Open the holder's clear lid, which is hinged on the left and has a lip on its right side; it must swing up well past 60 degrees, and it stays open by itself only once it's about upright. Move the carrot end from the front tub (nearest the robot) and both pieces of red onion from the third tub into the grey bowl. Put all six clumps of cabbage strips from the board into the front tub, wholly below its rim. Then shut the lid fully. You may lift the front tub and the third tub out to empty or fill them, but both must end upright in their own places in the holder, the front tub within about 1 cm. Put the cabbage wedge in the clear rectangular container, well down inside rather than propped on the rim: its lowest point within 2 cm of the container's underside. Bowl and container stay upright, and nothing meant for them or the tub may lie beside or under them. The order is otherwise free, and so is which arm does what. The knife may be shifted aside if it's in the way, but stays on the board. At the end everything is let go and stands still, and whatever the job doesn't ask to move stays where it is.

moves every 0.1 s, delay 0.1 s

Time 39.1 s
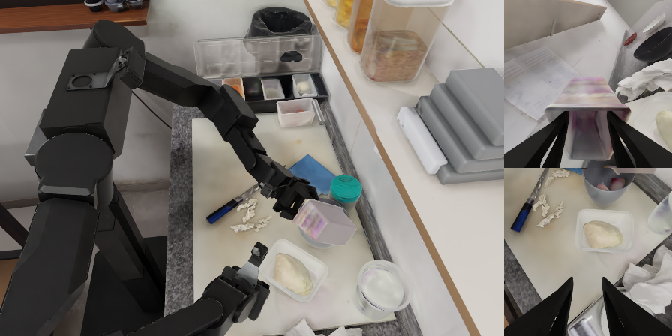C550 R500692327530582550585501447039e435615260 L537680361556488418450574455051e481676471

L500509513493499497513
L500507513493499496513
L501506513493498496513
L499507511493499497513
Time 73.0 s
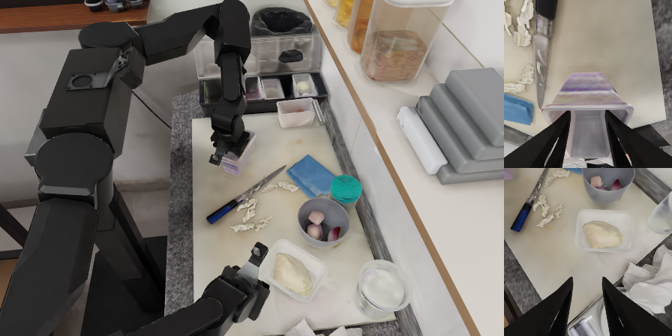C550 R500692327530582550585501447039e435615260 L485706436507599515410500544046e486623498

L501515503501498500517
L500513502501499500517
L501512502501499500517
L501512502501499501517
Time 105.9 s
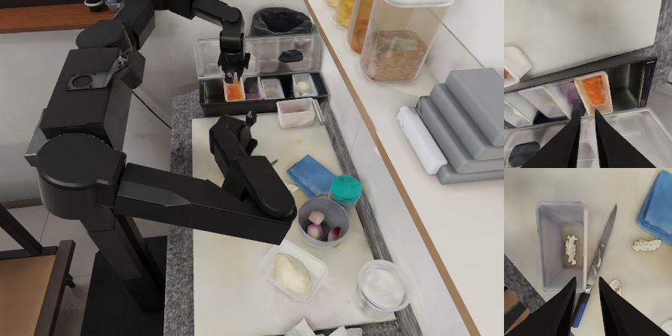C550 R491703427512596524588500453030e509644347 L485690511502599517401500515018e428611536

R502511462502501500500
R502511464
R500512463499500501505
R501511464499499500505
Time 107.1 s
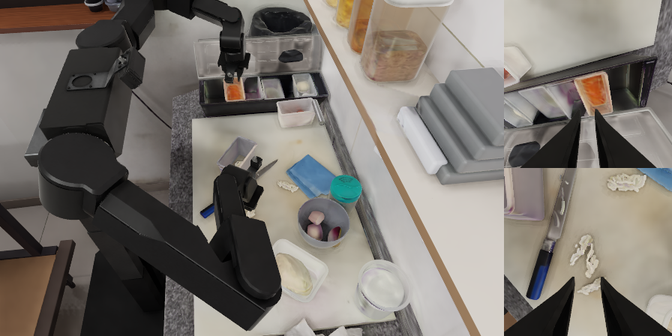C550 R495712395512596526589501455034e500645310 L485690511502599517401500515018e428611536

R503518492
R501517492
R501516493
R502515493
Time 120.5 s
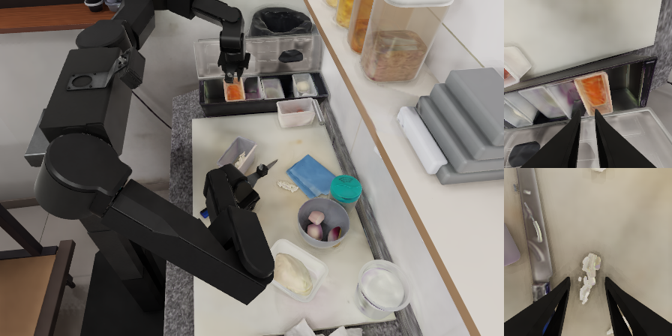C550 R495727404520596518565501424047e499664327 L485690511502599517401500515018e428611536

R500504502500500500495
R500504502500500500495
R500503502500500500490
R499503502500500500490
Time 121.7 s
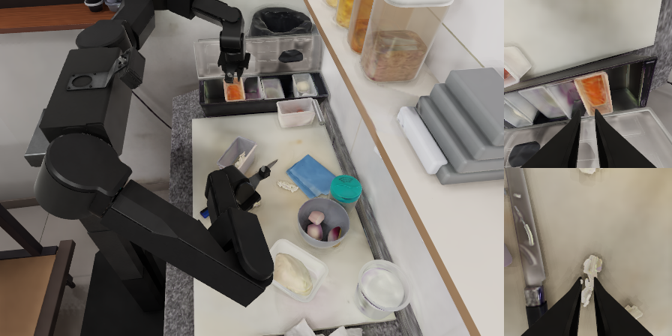C550 R496727402521596517563500422015e500663326 L485690511502599517401500515018e428611536

R499452508502497499493
R498442509502497499494
R496461510503496499495
R496481511503496498505
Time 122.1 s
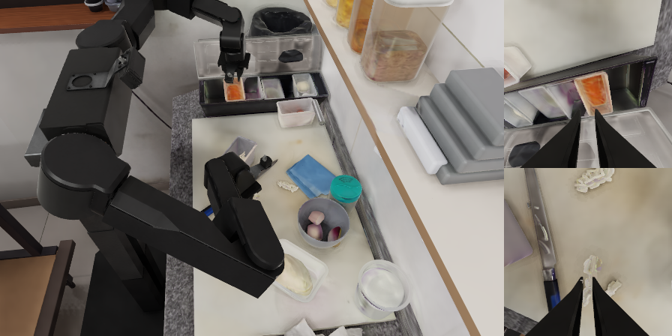C550 R497712401521597515563499422012e503654327 L485690511502599517401500515018e428611536

R494497505
R495498505e500503503
R495498505e500503503
R494499505
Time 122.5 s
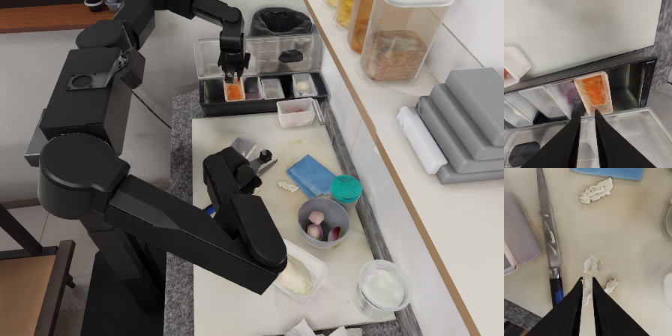C550 R497710402522596516563499423012e504652328 L485690511502599517401500515018e428611536

R495499504
R498498503
hold
hold
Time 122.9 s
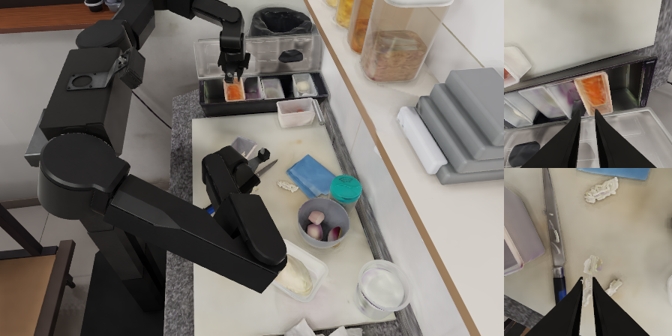C550 R495710403521596517564500423012e505653330 L485690511502599517401500515018e428611536

hold
R496496514500496501500
R492493528500492501500
R492490539500490500500
R500493523499495499500
R502495520499496499500
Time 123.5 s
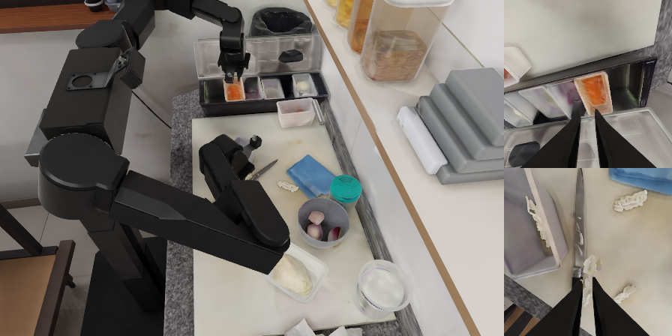C550 R490707414517596520573501432012e506652339 L485690511502599517401500515018e428611536

R498495525498494500500
R495491536499491499500
R498493525500494499500
R501495520499496500500e503485521
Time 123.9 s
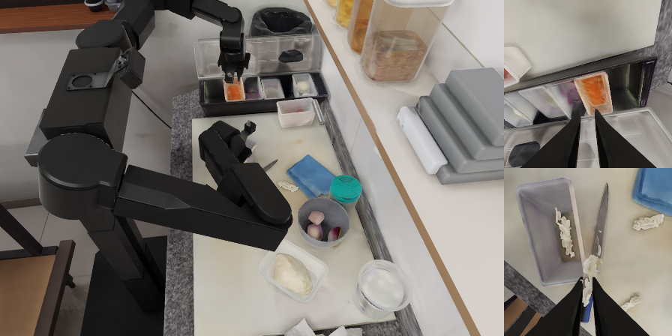C550 R487705425515597521580501441012e508649349 L485690511502599517401500515018e428611536

R500495524498494500500e503482525
R500487537500491497500
R498493524500495499500
R502512514499499500500
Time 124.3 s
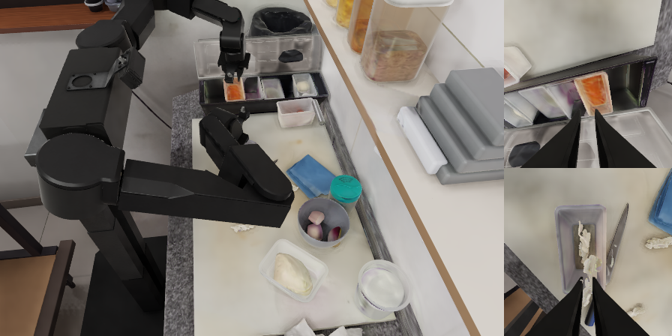C550 R484702435512597522586501450012e508645359 L485690511502599517401500515018e428611536

R504526513499498500500
R503526511
R498528505
R503529502
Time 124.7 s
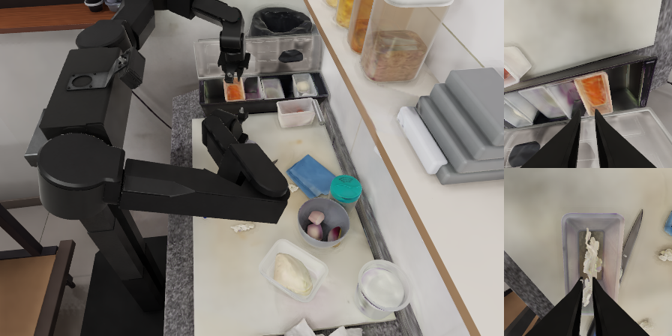C550 R484709440510597522588502452012e507649363 L485690511502599517401500515018e428611536

R504528498
R503522497
R505511498
R505507498
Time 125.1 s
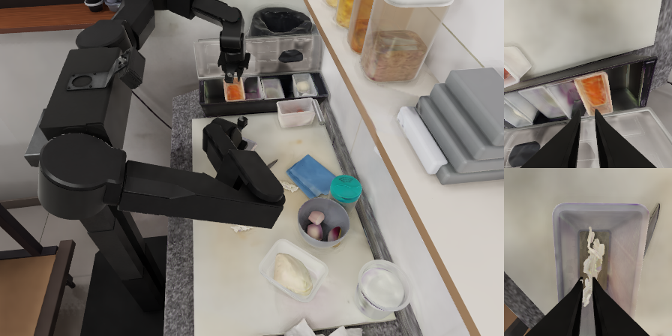C550 R483717440510597522588502453012e505654363 L485690511502599517401500515018e428611536

R505504498499500499514
R504503498499501499510
R505499498499501499506
R504495499
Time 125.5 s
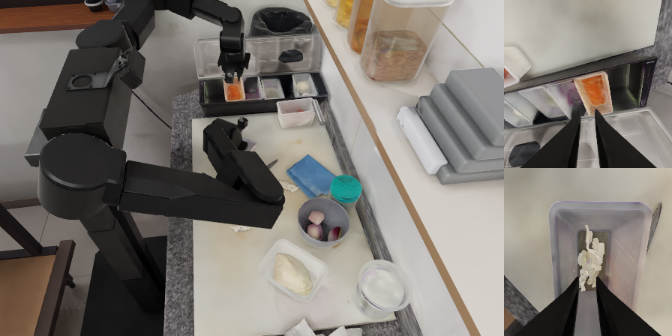C550 R483718440510597522588501453022e505654363 L485690511502599517401500515018e428611536

R504477499
R504459500
R503455504
R500463504
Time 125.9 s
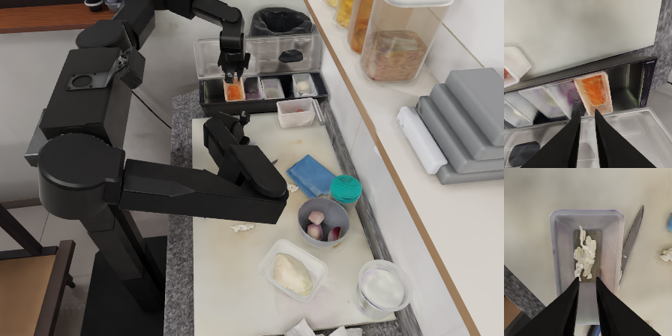C550 R486709439512597520587499451022e507649363 L485690511502599517401500515018e428611536

R497482502
R499492501
R499497501
R499497501
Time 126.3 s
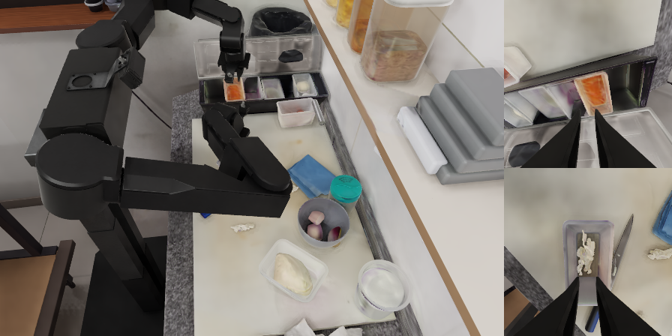C550 R485703440512597521588500452022e508644364 L485690511502599517401500515018e428611536

R499497501
R499497501
R499497501
hold
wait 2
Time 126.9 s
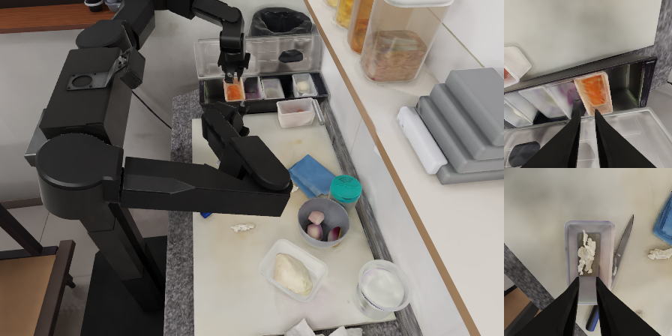C550 R485703440511597521588500452022e508644363 L485690511502599517401500515018e428611536

hold
R502502485502505500505
R504505471504511499505
R506509460505512499500
R504513458504512500507
R502511459504512500507
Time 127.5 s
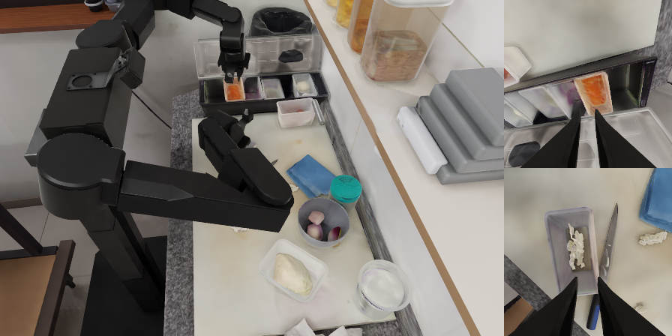C550 R487703430517595525580502440028e508647355 L485690511502599517401500515018e428611536

R500510461504511500500
R501511459504511500506
R502512459503512499506
R502512459503512500500
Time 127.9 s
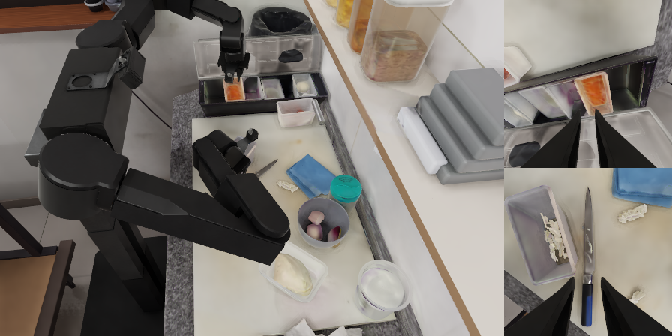C550 R489705416523593528568505427036e506653340 L485690511502599517401500515018e428611536

R500511461504511500507e482525456
R502511458504513500506
R500512458504513501500
R503509460504513500506
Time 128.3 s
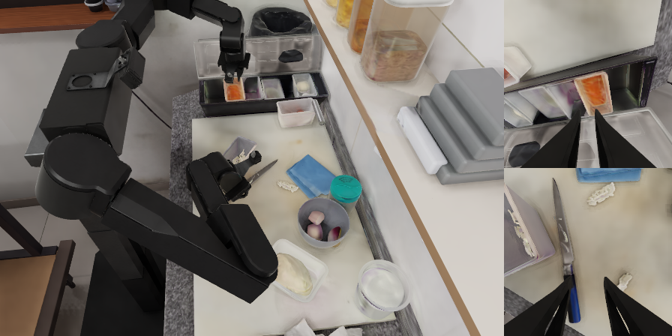C550 R491708401529591529555508417043e499661324 L485690511502599517401500515018e428611536

R503509461504513500506
R503509464504512499500e466522457
R501508474502508500500e472519470
R498516483500505502500
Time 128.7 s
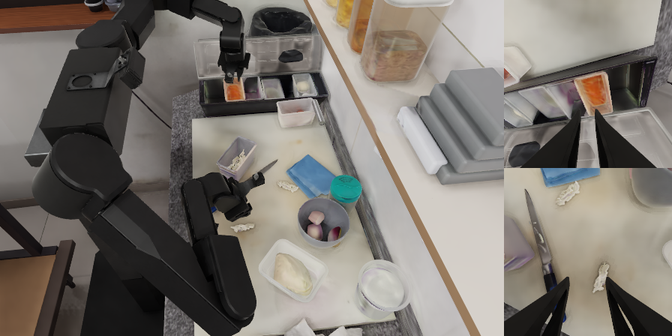C550 R493710388536589529541513410048e489668309 L485690511502599517401500515018e428611536

R501516491500503499500
R500519490499503500500
R502519487498504500500e479515487
R504516488498504500500e479514488
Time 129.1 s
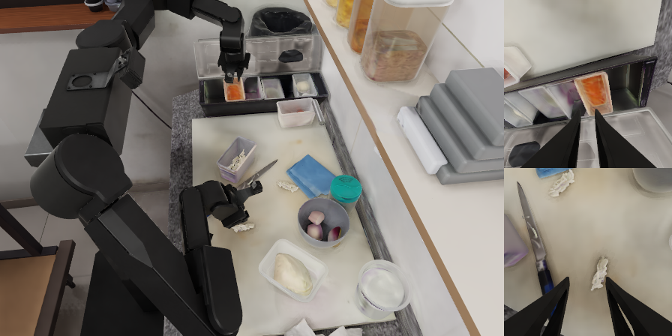C550 R492714387536588531540515410048e483673305 L485690511502599517401500515018e428611536

R500517489498503501500
R502514489498503500500
R503512489499503500500
R502513489
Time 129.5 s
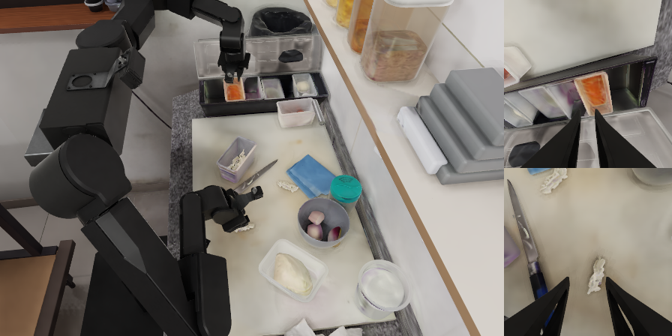C550 R492717386537588531538516409048e478677303 L485690511502599517401500515018e428611536

R500514489498502501500
R500511490497502501500
R499508492498502501500
R500506493e493503496
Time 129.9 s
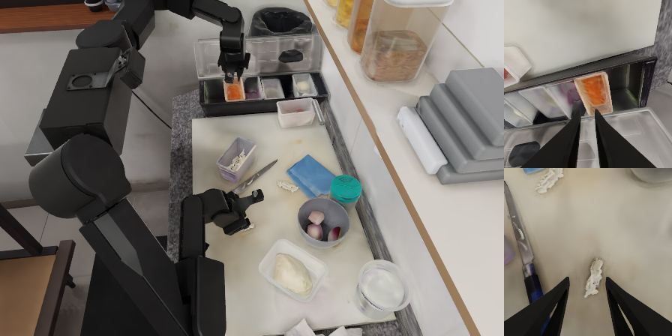C550 R493719385537588531538516409048e476678301 L485690511502599517401500515018e428611536

R499507493
R500507493
R500506493
R500504494
